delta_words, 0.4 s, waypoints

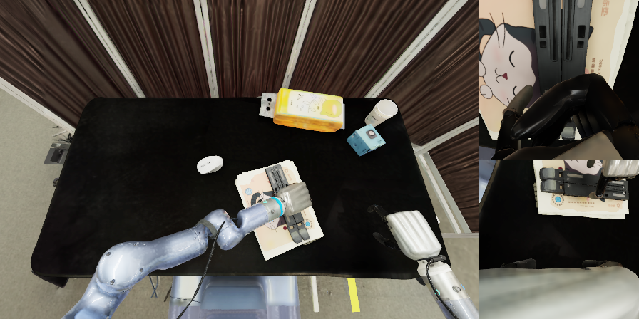R 383 608 45, -40 89 21, -24 -33 92, 61, tips -20 86 128, -34 134 142, -31 78 86, -48 80 77, -59 82 57. L 169 704 113, 4 99 -14, 95 0 31, 66, tips 10 86 126, 27 144 142, 27 84 83, 38 88 64, 54 84 55. Camera 749, 0 93 37, 100 0 0

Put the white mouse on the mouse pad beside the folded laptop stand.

R open 7i500500500 L left 51 up 25 away 26 tipnear 2 ccw 17 tipright 3 open 12t500499501i500501500
